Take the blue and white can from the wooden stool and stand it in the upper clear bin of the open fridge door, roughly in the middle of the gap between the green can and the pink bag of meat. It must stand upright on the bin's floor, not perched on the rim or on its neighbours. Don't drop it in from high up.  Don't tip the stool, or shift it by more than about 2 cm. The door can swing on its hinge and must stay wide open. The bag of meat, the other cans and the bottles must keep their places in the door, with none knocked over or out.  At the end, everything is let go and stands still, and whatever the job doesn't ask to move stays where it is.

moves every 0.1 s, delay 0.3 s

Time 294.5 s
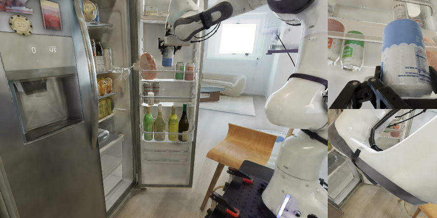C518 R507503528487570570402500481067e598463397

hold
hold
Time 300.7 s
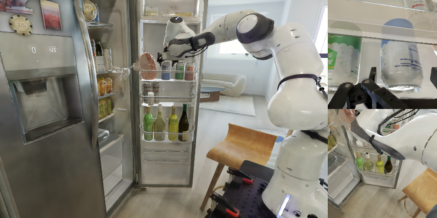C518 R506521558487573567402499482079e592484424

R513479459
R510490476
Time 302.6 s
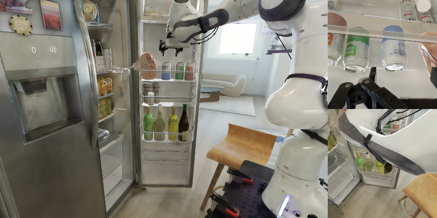C518 R510507539489573567401500483079e599469408

R499502501
R499502501
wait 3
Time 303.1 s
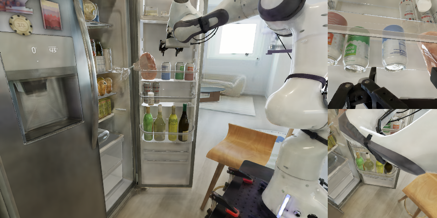C518 R510508539489573568401500484079e599469408

hold
hold
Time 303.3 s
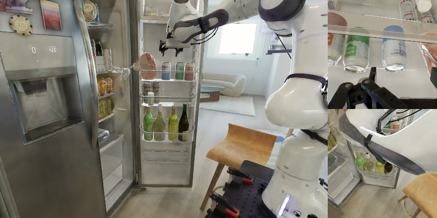C518 R510508540489573567401500484079e599469408

hold
hold
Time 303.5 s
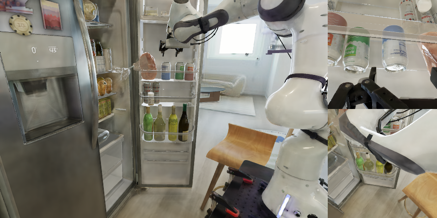C518 R510508540489573567401500484079e599469408

hold
hold
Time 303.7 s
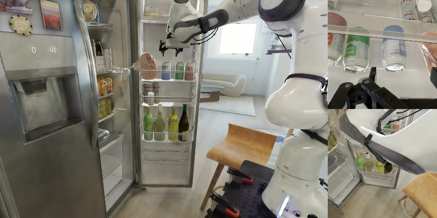C518 R510508540489573567401500484079e599469408

hold
hold
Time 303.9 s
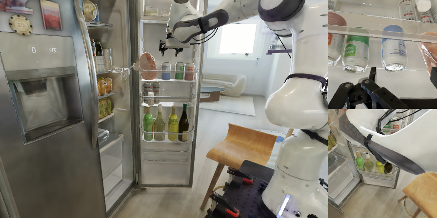C518 R510508540488573567401500483079e599469409

hold
hold
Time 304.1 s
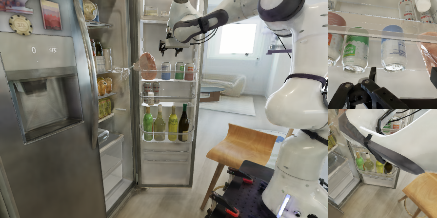C518 R510508540488573567401500483079e599469409

hold
hold
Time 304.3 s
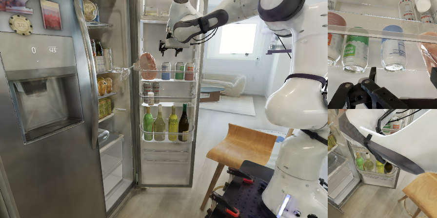C518 R510508540488573567401500483079e599469409

hold
hold
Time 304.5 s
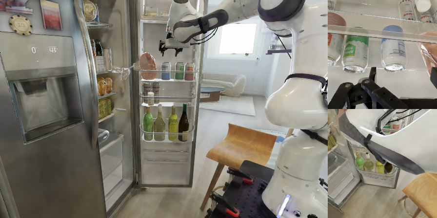C518 R510508540488573567401500483079e599469409

done
